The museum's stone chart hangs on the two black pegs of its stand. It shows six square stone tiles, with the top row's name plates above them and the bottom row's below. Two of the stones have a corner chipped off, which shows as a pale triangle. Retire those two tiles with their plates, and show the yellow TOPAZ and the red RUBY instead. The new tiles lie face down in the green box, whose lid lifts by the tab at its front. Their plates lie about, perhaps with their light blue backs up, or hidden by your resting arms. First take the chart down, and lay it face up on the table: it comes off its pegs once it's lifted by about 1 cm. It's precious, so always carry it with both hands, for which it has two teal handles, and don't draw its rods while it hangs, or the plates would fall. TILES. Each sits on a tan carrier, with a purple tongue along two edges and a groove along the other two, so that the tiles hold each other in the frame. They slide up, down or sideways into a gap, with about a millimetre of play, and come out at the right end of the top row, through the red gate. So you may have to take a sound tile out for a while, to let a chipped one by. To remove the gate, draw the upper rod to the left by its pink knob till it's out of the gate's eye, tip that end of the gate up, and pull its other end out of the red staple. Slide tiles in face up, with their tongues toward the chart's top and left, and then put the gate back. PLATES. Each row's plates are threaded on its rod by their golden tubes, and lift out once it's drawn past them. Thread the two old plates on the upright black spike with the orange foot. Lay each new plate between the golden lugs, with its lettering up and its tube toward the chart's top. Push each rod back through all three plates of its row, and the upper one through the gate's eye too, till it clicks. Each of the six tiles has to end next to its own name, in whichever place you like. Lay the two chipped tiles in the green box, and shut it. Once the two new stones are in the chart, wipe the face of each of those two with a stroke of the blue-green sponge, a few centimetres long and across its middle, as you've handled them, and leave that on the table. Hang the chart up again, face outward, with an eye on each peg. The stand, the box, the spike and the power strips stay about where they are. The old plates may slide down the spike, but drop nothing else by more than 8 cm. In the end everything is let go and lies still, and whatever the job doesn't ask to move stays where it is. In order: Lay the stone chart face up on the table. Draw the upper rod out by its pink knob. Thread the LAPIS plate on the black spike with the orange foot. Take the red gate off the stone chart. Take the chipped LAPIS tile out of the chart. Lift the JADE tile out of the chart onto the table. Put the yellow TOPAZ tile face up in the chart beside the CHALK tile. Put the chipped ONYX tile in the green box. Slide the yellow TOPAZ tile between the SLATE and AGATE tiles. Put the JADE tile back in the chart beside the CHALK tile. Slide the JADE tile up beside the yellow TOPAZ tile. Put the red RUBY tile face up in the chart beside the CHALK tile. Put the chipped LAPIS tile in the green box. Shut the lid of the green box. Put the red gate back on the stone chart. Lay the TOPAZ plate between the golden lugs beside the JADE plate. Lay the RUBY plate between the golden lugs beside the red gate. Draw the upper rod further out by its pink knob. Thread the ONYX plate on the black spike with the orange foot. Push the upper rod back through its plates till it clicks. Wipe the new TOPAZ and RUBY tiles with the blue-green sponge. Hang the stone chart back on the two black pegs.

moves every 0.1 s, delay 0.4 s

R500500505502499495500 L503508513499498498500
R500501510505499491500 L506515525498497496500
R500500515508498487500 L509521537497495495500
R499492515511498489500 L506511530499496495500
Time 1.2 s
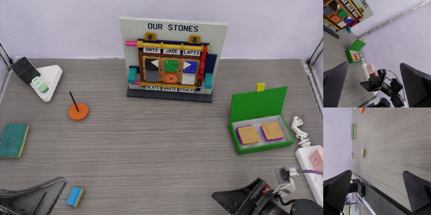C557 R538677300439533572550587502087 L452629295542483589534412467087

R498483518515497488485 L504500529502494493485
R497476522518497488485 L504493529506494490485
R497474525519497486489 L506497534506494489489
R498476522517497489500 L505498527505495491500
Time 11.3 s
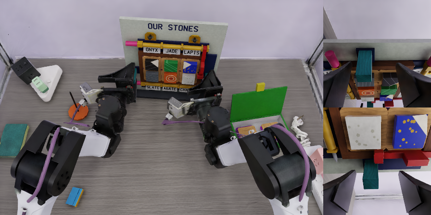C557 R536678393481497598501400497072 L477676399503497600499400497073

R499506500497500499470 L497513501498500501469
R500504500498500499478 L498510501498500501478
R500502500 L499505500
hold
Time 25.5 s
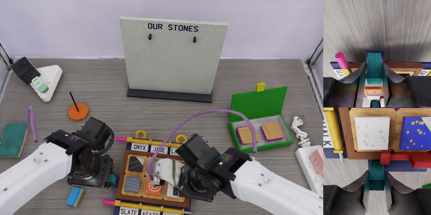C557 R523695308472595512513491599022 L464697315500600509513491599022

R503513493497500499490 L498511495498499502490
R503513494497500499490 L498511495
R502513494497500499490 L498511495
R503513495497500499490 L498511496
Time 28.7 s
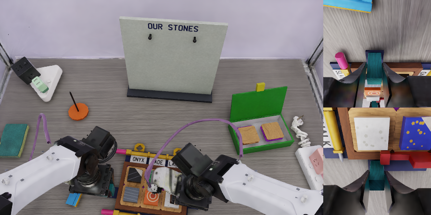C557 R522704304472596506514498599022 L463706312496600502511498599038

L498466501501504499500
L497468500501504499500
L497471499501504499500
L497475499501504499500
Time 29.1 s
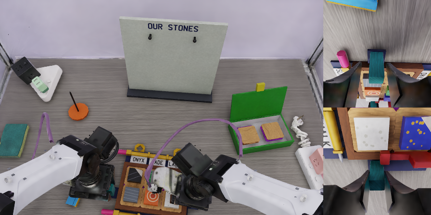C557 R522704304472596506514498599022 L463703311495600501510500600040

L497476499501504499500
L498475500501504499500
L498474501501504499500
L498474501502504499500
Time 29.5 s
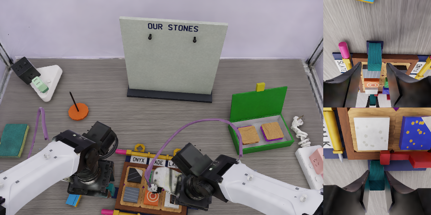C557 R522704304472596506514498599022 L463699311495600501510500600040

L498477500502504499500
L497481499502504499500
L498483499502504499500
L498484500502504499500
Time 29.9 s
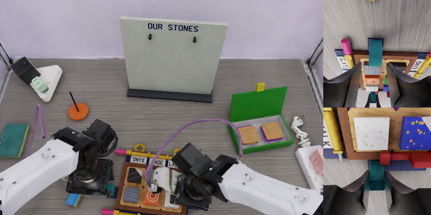C557 R522704304472596506514498599022 L463697312495600500510500600040

L498484501502504499500
L498484501502504499500
L499485501502504499500
L499490500501503499500
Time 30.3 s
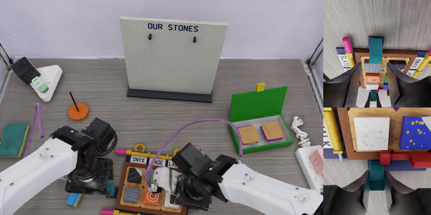C557 R522704304472596506514498599022 L463696311495600500510501600040

L498497499
L498501499
L500502500
L500502501
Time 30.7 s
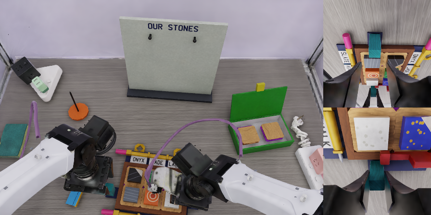C557 R522704304472596506514498599022 L463691312496600503512498599040

L500502501
L500502501
L500502501
L500502501
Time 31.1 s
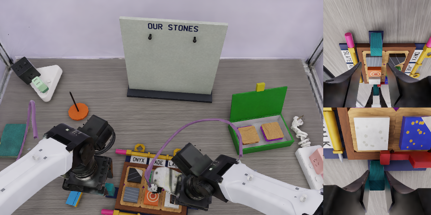C557 R522704304472596506514498599022 L463691311496600502514499599040

L501502501
L501502501
L501502501
L501502501499523500500
L501501501498547501500
L501500501498567501500
L501498501498579501500
L500498498497584501500
L500498497497587502500
L499499496496589502500
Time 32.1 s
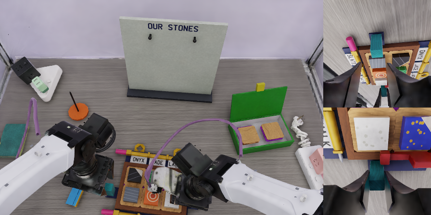C557 R522704304472596506514498599022 L463692312495600501541501591040

L499499494496590503500
L498498495496590503500
L497498497496590503500
L497498499496589503500
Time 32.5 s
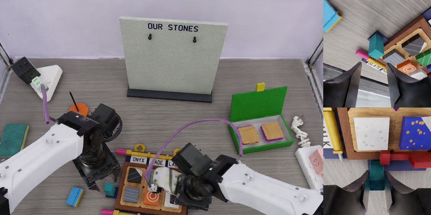C557 R522704304472596506514498599022 L463692313496600502592503538040

L498498500496589503500
L499498501496589503500
L499498501497566502500
L499499500498542502500
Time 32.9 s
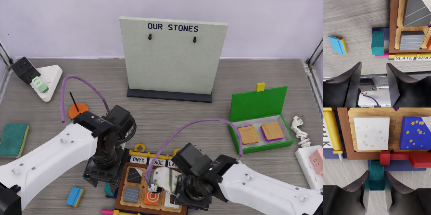C557 R522704304472596506514498599022 L463692311496600502591505458040

L497499499499522501500
L497499497499512501500
L498499496499507501500
L498499495499504501500
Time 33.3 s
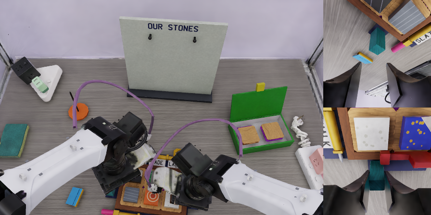C557 R522704304472596506514498599022 L463692313495600502542504410040

L498500495
L499500495
L499499496
L500498498
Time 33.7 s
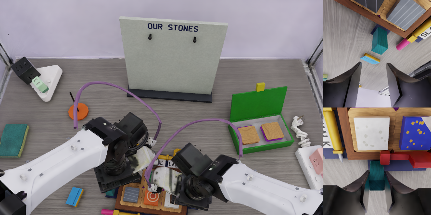C557 R522704304472596506514498599022 L462692313495600502536504407040

L500498499
hold
hold
hold
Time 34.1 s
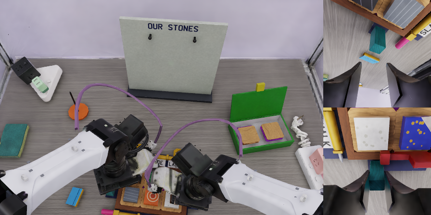C557 R522704304472596506514498599022 L462692312494600501535503406040

hold
L504493510500504498500
L507486520500508497500
L512486534500514494492
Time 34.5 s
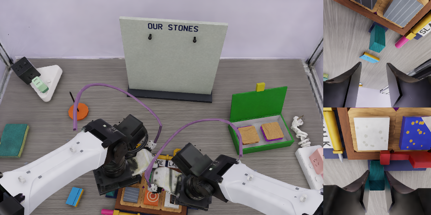C557 R522704304472596506514498599022 L462691312494600502534503406040

L518491545500519492492
L513501537498517494494
L513510535497518494500
L515511537497520493500
L516509535498517492500
L517512540499518491500
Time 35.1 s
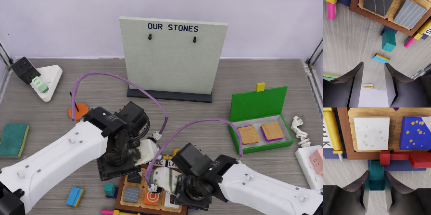C557 R522704304472596506514498599022 L466687322500600505522505403033

L516515537498518491500
L517514536499517491500
L516518532499515492500
L513519526499513493500
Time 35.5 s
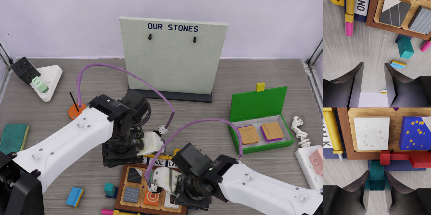C557 R522704304472596506514498599022 L468690330503600502507502400033

L513518524500511493500
L512517522500508493500
L511512519501506494500
L510511516501504494500
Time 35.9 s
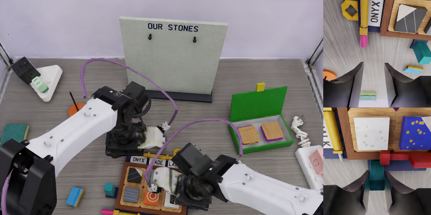C557 R522704304472596506514498599022 L471694338507600499492500400033

L510511514501502494500
L509513513501501494500
L508516512501501495500
L507518510500501495500
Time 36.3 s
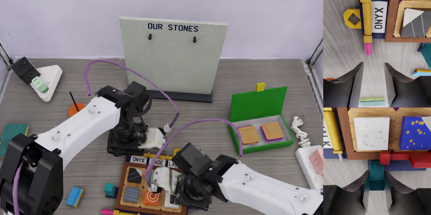C557 R522704304472596506514498599022 L471697340508600498487499401033

L505518508499501496500
L504518506498500497500
L503516505498500497500
L503514504498500497500
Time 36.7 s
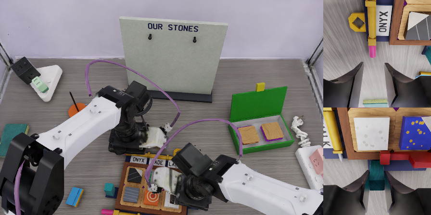C557 R522704304472596506514498599022 L473698342510599500486502401033

L503513504498500497500
L503512504498500497500
L502511503498500497500
L502507503
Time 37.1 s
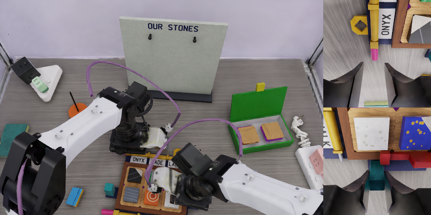C557 R522704304472596506514498599022 L473699342510599500486502401033

L502502502
L502500500
hold
hold
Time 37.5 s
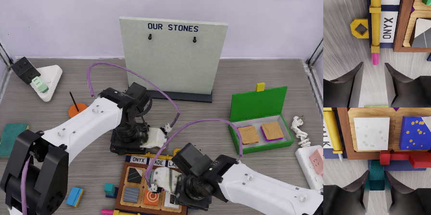C557 R522704304472596506514498599022 L473703343513599498486500401033

hold
hold
L499505499
L498509498
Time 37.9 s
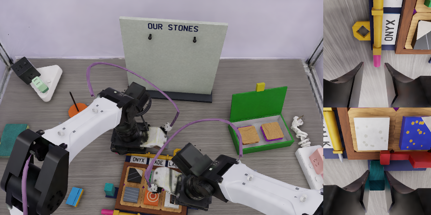C557 R522704304472596506514498599022 L474703343514599498486500401033

L498509498
L498509500
L499508502
L498509502
L498508501
L496507502
L493505503
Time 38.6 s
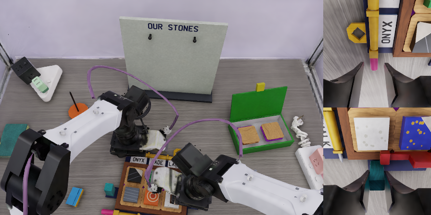C557 R522704304472596506514498599022 L473706342513599498486500401033

L492504503
L493503502
L497500502
L499499502
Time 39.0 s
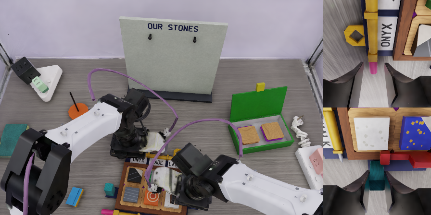C557 R522704304472596506514498599022 L472708342514599498486500401033

L500498502
L500498502
L500498502
L500499501
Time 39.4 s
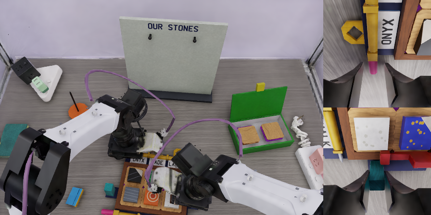C557 R522704304472596506514498599022 L471709342513599498486500401033

L500499501
L500498501
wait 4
L500499502501500500468
L500499503501500500468
L500499502501500500479
L500499502500500500488
L494499502500500500488
L488499503500500500488
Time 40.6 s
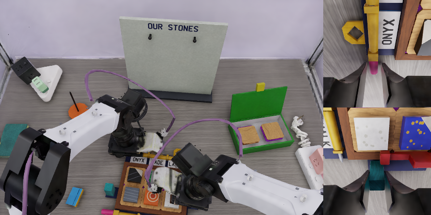C557 R522704304472596506514498599022 L471709343514599499486501401013

L479499504
L470499505
L461499506
L456499507502500504490
L461499506502501504490
